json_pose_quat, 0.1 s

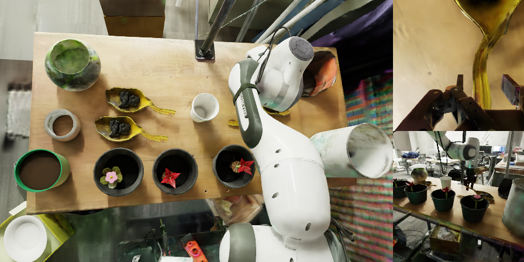R 728 -144 35, 1 0 -100, -95 31 -1, 50. Camera 444 211 842, 16 -21 -97, -2 -98 21
{"arm": {"position": [0.728, -0.144, 0.035], "rotation": [0.002, -0.589, 0.808, -0.002], "gripper": 0.050}}

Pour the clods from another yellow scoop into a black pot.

{"arm": {"position": [0.727, -0.145, 0.036], "rotation": [0.001, -0.591, 0.807, 0.000]}}
